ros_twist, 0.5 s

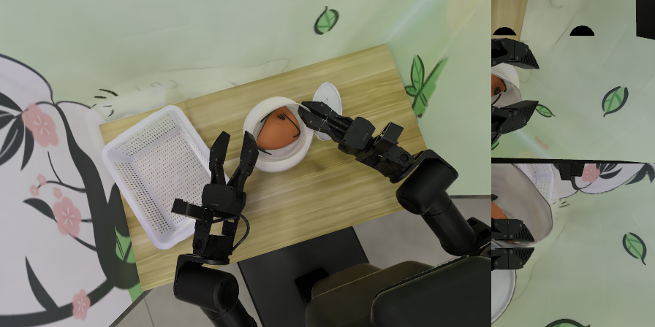R 437 -87 187, 81 57 -13, 57 -82 -3, 10. L 420 106 257, 84 -54 -8, -42 -73 54, 58. Camera 284 142 839, 12 -5 -99, -38 -93 0

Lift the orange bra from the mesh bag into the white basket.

right_twist: {linear: {x: -0.019, y: -0.031, z: 0.085}, angular: {x: -0.25, y: -0.70, z: -0.26}}
right_gripper: {position: 0.000}
left_twist: {linear: {x: -0.019, y: -0.087, z: -0.017}, angular: {x: -0.45, y: 0.54, z: -0.06}}
left_gripper: {position: 0.054}
